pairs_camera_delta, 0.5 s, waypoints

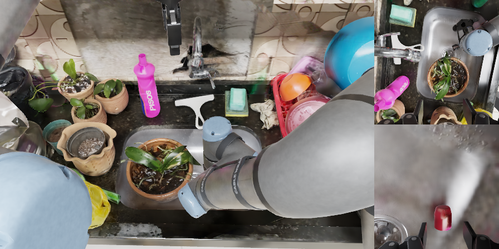R 100 228 964, 8 71 70, 43 61 -66, 50. L -31 -183 661, 3 62 78, 13 77 -62, 56. Camera 948, -3 -63 -78

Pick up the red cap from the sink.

R: position x=-8 y=+29 z=+23 rotation rx=+0.7 ry=+1.0 rz=+1.9 | L: position x=+0 y=+0 z=+0 rotation rx=+0.0 ry=+0.0 rz=+0.1 grip=+1
